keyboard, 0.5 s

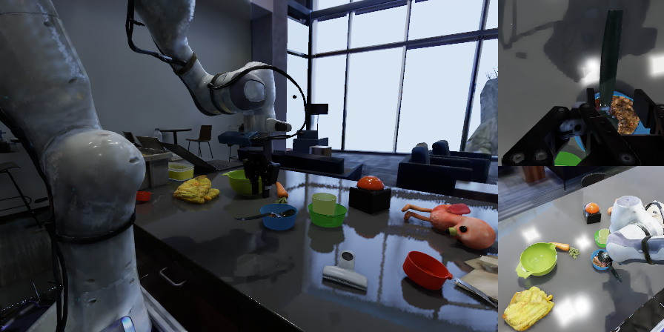R 28 218 661, 0 100 -5, -59 4 80, 40. Camera 345, 0 21 98, 100 2 0

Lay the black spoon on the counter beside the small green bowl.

> x1
